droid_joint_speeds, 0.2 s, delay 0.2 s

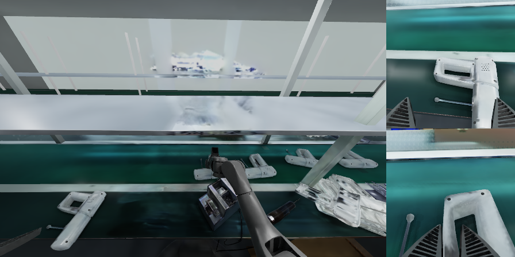R joints -47 0 -15 -111 31 -63 -42, 616 -117 41, 72 -5 -70, -6 -100 0, 26. L joints 124 9 -74 -133 -40 37 -37, 178 619 170, 69 15 -70, 12 -99 -10, 118. Base. Camera 44 25 665, 86 -1 -51, -1 -100 1

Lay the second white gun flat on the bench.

[-0.12, -0.07, -0.28, -0.33, 0.07, -0.20, 0.06, 1.00, 0.00, 0.00, 0.00, 0.00, 0.00, 0.00, 0.00, 0.00, 0.000, 0.000, 0.00]
